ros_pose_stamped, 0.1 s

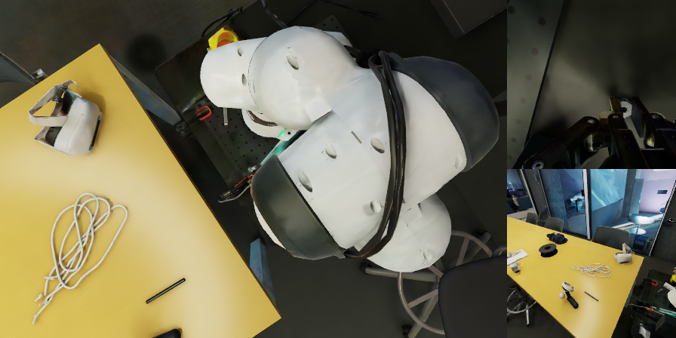R -96 259 15, 6 -6 -100, -37 93 -8, 17. Camera 129 131 997, -1 -2 -100, -85 53 0
pose: {position: {x: -0.0960, y: 0.2590, z: 0.0149}, orientation: {x: -0.187, y: 0.981, z: -0.035, w: 0.022}}
gripper: {position: 0.0166}

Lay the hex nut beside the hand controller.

pose: {position: {x: -0.0933, y: 0.2654, z: 0.0475}, orientation: {x: -0.195, y: 0.979, z: -0.052, w: 0.029}}
gripper: {position: 0.0000}
